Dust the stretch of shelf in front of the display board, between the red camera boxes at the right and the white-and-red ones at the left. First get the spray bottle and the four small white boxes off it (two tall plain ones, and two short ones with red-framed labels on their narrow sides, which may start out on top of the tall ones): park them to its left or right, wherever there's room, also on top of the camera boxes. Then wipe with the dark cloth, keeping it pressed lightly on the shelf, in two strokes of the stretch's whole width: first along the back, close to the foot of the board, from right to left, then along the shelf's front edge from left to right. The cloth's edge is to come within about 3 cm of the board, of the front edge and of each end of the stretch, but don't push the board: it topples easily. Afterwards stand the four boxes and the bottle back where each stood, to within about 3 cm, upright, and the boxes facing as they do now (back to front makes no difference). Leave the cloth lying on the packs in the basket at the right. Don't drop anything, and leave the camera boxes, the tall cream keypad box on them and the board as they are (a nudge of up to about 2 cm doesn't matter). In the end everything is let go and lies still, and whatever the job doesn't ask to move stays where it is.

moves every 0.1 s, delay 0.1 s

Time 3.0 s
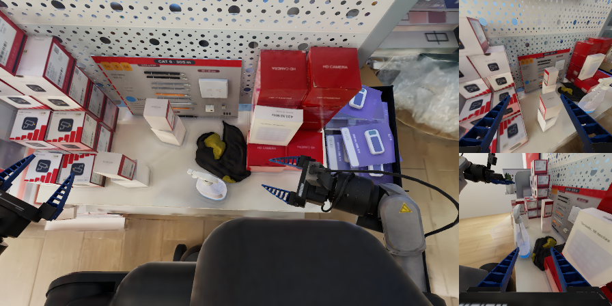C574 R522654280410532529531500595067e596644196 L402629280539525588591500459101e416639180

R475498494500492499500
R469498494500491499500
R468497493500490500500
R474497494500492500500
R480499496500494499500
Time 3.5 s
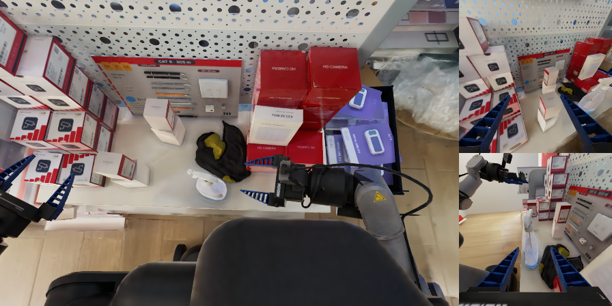C574 R508653277407533515516500599067e596646207 L402629280539525588591500459101e416639180

R483499497500494499500
R486499498500495500500e501499515
R489499498501497500500e502498511
R492500498500498500500
R493500499500498500500
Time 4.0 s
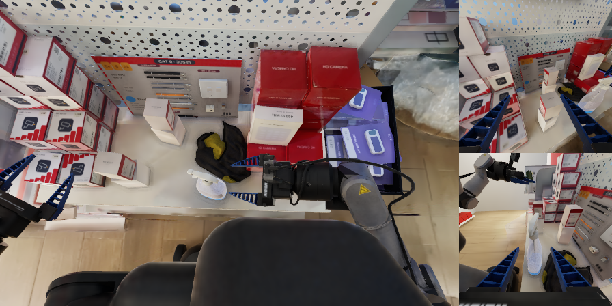C574 R500653276406534508508500600067e595646215 L402629280539525588591500459101e416639180

R494500500
R494500499500498499500
R494499499
R494499499500498500500
R496500499
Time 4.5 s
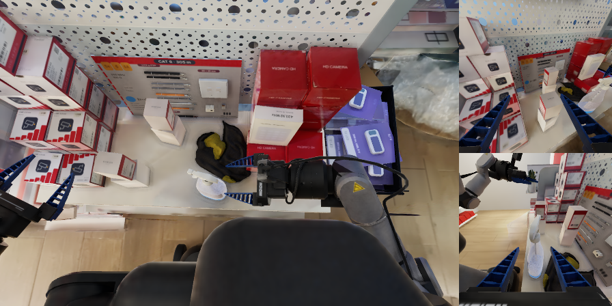C574 R497652276406534505505500600067e595646218 L402629280539525588591500459101e416639180

hold
Re503497502
Re504497502
hold
hold
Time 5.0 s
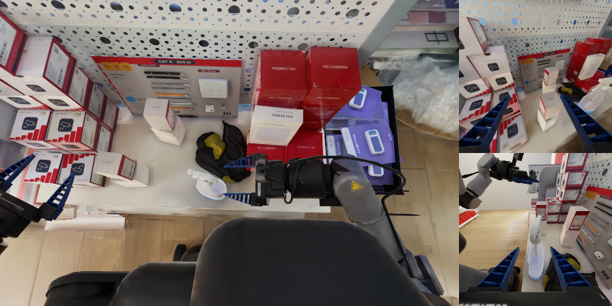C574 R497652275406534504504500600067e595646219 L402629280539525588591500459101e416639180

hold
R490503500
R481507501
R476509501
R476509501
R486505500
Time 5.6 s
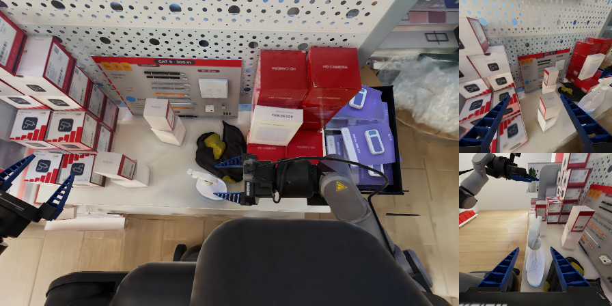C574 R489655276406534504504500600067e591648221 L402629280539525588591500459101e416639180

R490503499
R489504501
R492502500
R498500500
R500500501500500500460
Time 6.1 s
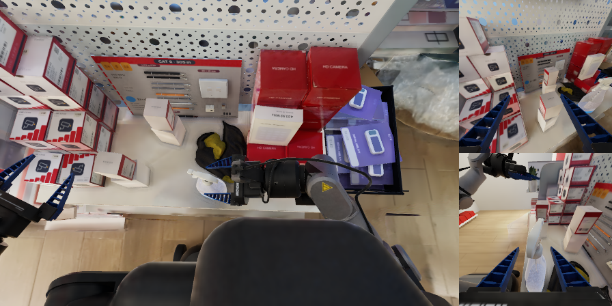C574 R484657276406534504504500600067e587650222 L402629280539525588591500459101e416639180

R500500501500500500460
R500500500500500500460
R500500500500500500475
R500500500500500500481
R500500500500500500481
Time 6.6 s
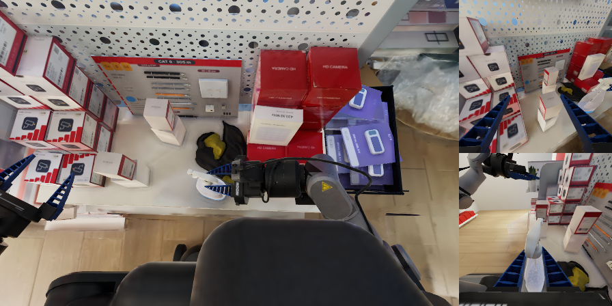C574 R484657276406534504504500600029e587650223 L402629280539525588591500459101e416639180

R500500500500500500481
R500493500
R500486500
R500481500
R501480501
R501487501
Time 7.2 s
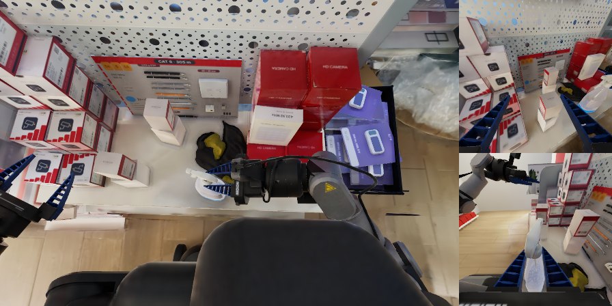C574 R484652276406534503504501600029e588649224 L402629280539525588591500459101e416639180

R500495501
hold
hold
R510488502501501502490
R520477503501502505490
R534473505500503504490
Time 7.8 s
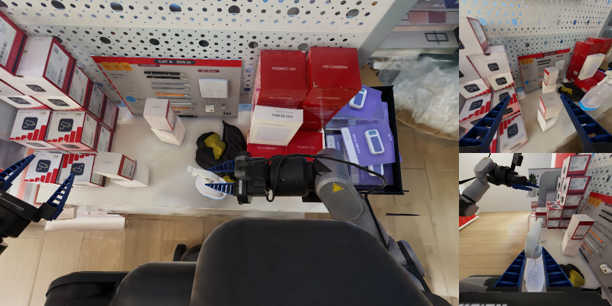C574 R487646276405532504505500600029e590648225 L402629280539525588591500459101e416639180

R544473507500504503490
R542478509501504501490
R536484508500504500490
R533485506500503499490
R520491504
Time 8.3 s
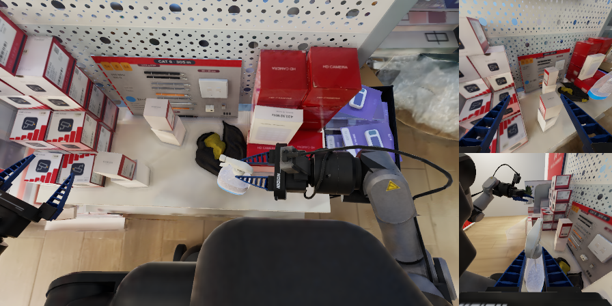C574 R506634279405528509510500600029e600642220 L402629280539525588591500459101e416639180

R521493506501502499490
R529491507500502500490e519484494
R535490511500503499490e522480493
R522494508
R522496508500503499490
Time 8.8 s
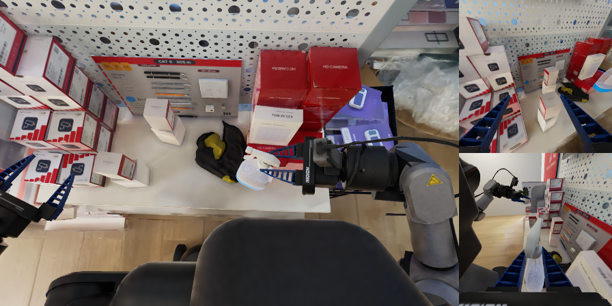C574 R519630282405529512513500599029e608635218 L402629280539525588591500459101e416639180

R529494509
R535493512499503498490e518479495
R522496508499503499490e517480495
R523498508500503499490
R530498509500502499490
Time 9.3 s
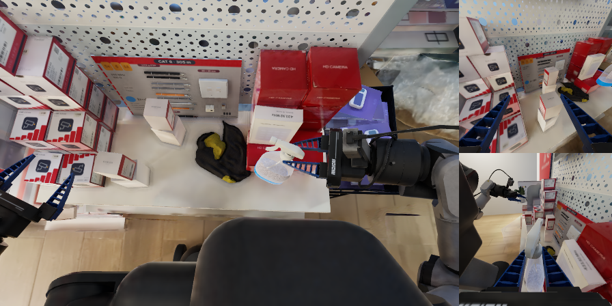C574 R531627285406531516516500599029e614628216 L402629280539525588591500459101e416639180

R536496513500503498490
R522497508e513480496
R522498509500502499490e514477496
R530501511498502498490
R535499514499503498490
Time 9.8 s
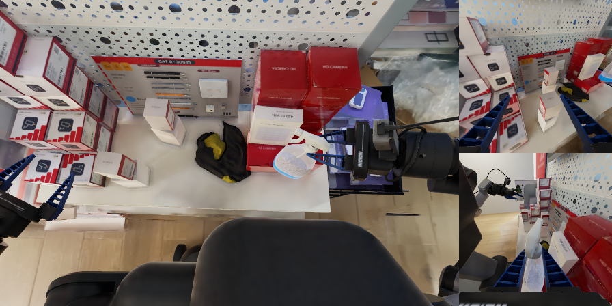C574 R545626290408533518519500598029e619621215 L402629280539525588591500459101e416639180

R521497509
R517496515500502500490e508480505
R520495523500502500490e509475512
R522498525499503499490
R512506519
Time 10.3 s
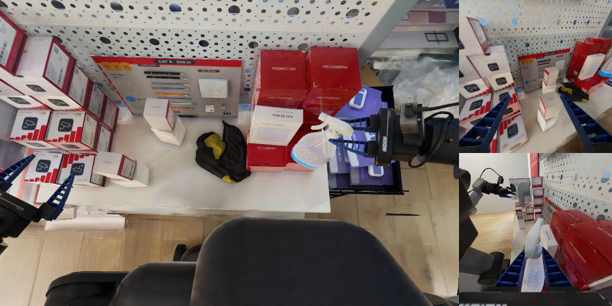C574 R558625298409535522523500597029e622613218 L402629280539525588591500459101e416639180

R506514518500501501490
R502516511e501496504
R500513503e503492498
R501509500
R501504500
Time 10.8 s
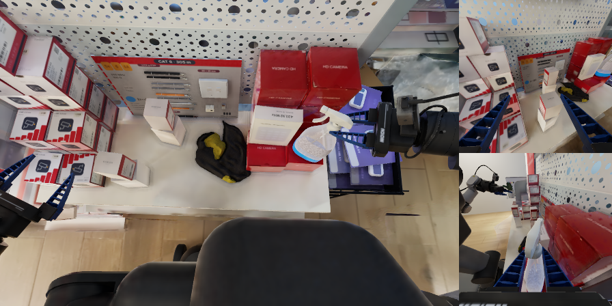C574 R560631303409534523524500597029e622611222 L402629280539525588591500459101e416639180

R501500501500501500537
R501500500500501500537
R500500499500500500528
R500500500500500500509
hold
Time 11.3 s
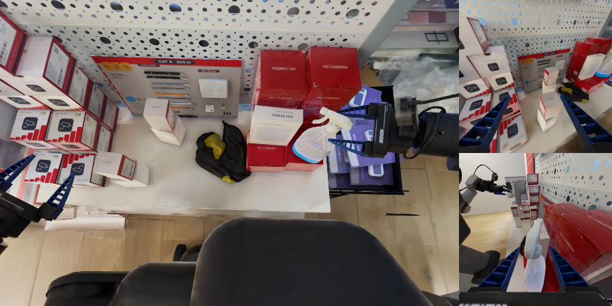C574 R560631303409534523525500597064e622611222 L402629280539525588591500459101e416639180

hold
hold
R510496498500500500517
R518493496500500500517
R518494497500500500509
R515496497500500500512e506484496
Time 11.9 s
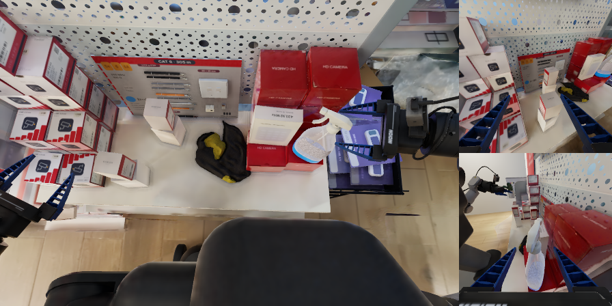C574 R564629302409534523524500597080e623610221 L402629280539525588591500459101e416639180

R513496497500501500511e506482496
R512499498499501499506
R509499498
R507497499
R506497499e503486498
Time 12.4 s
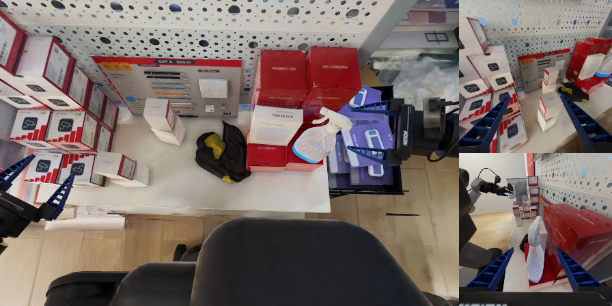C574 R570628301409534523525500597091e624605220 L402629280539525588591500459101e416639180

R505498499e504484498
R506502499
R506500499
R504499498
R502500499
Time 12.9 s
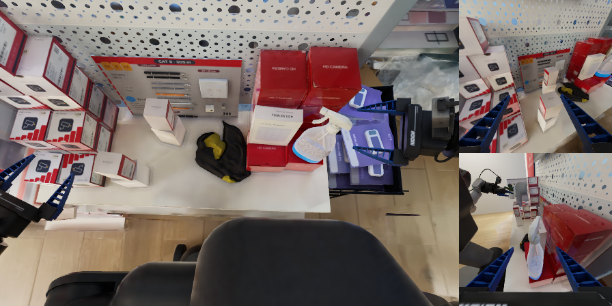C574 R572626300409534523525500597091e625600220 L402629280539525588591500459101e416639180

Re501493499
Re501493500
hold
hold
hold
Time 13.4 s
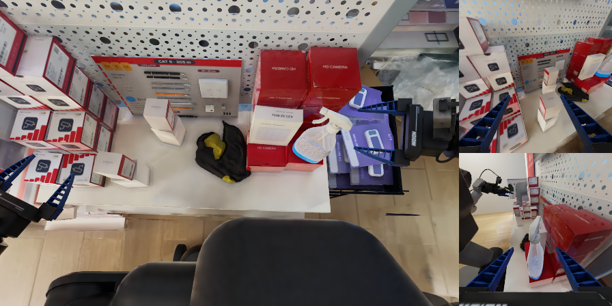C574 R573626300409534523525500597091e626598219 L402629280539525588591500459101e416639180

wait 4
R499485497500500498500
R498471495499500496500
R488462496499499493500
R480460499499499492500
R471471502500498493500
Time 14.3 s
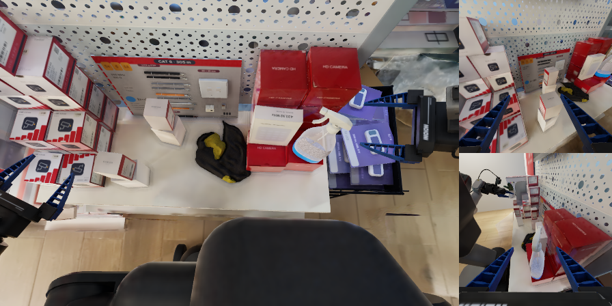C574 R570615299411540523525501597091e627589218 L402629280539525588591500459101e416639180

R467484506500498494500e496476512
R466489506499497495500e496485516
R479491503500498497500
R477494505501498497500
R470499508500499496500
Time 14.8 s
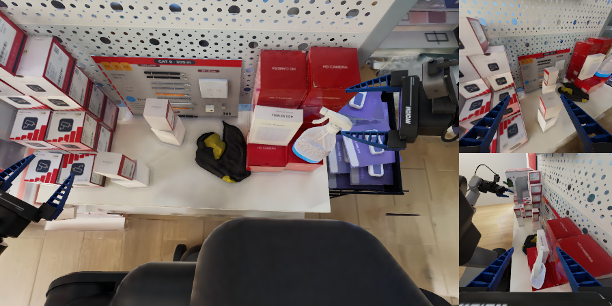C574 R556608302415548520523501597091e625580224 L402629280539525588591500459101e416639180

R462496508501497496500
R475495504501497498500
R475497504502498498500
R470504507500499497500
R463504507500497497500
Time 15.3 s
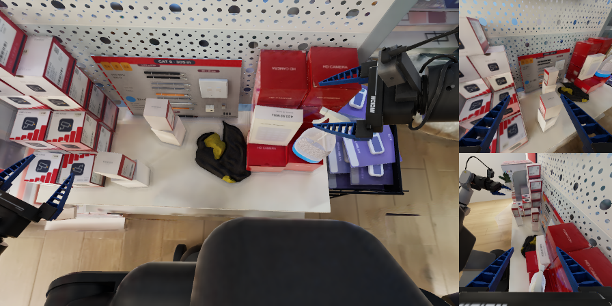C574 R543608306418554519522501597091e623584234 L402629280539525588591500459101e416639180

R476500504
R476502504501498498500
R470508507500499496500
R463509506500498497500
R476503503
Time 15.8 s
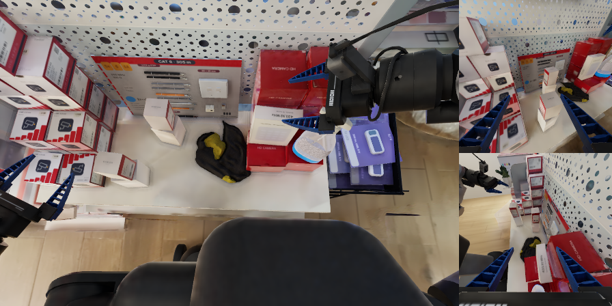C574 R528612310420558517521501598091e618588245 L402629280539525588591500459101e416639180

R478506503500498498500
R472511507500499496500
R465512506500498496500
R477506503e485507517
R478507504500499498500e484508516
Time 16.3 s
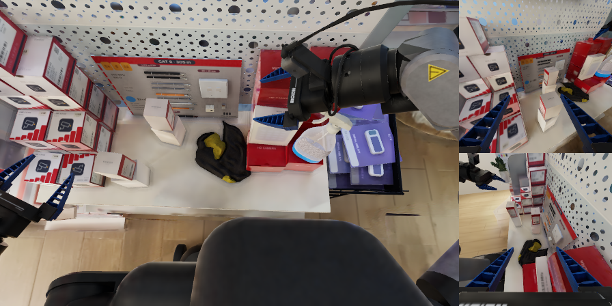C574 R515617313423562515519500598091e610590256 L402629280539525588591500459101e416639180

R473511506500500497500
R466514505500498496500
R478508504
R479508503500499498500
R473512506500500497500
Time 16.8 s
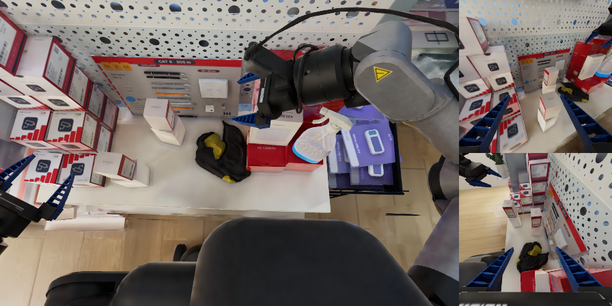C574 R503622316426566514518500598091e601593265 L402629280539525588591500459101e416639180

R466514505499498496500
R479508503500498497500
R479509503500499497500
R473513506500500496500
R466515505500498496500
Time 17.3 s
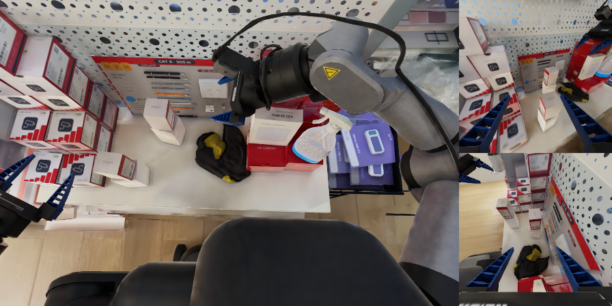C574 R491629320430570512517500598091e590594272 L402629280539525588591500459101e416639180

R479508503e477505509
R479508503500499498500e477506507
R473512505499500497500
R467515504499499496500
R479509503
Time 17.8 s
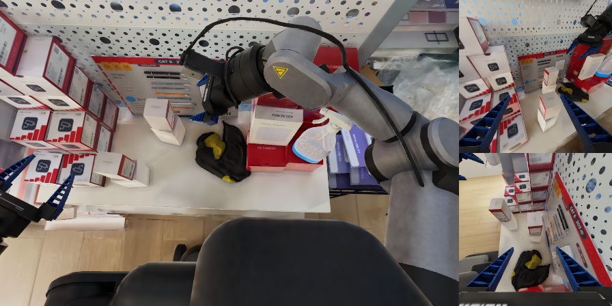C574 R477635322433574511516500599091e575595277 L402629280539525588591500459101e416639180

R479510503500499498500
R475513505500499497500
R473513502500498497500
R478509502
R483508502500499498500
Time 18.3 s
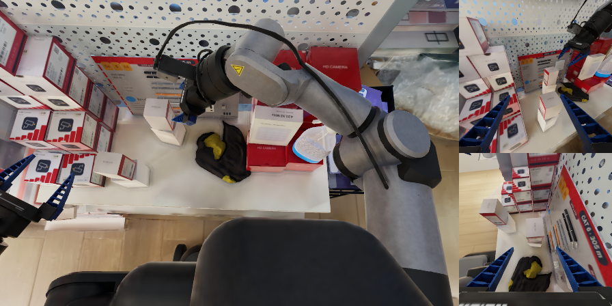C574 R465642324436577509514501599091e561596279 L402629280539525588591500459101e416639180

R486507502
R488505501
R490504501
R492503501501500499500
R494502501
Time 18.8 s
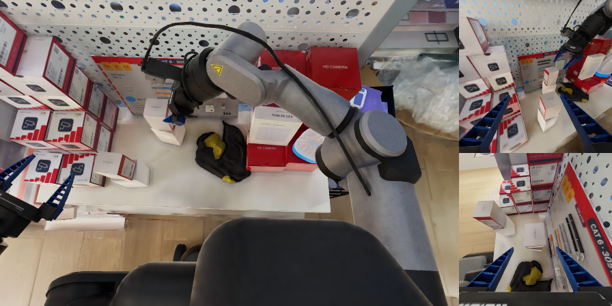C574 R459645325438578508514501599091e553596279 L402629280539525588591500459101e416639180

R494502500
R495502501500499499500
R495502500
R495501500
R496500499
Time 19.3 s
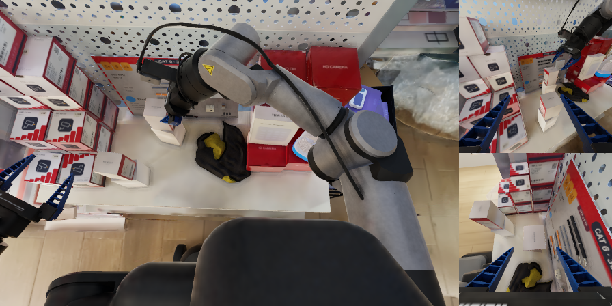C574 R457646326439579508513500599091e550596279 L402629280539525588591500459101e416639180

R498500499
hold
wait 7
R493510501500499500500
R487521501500498500500
R485527500
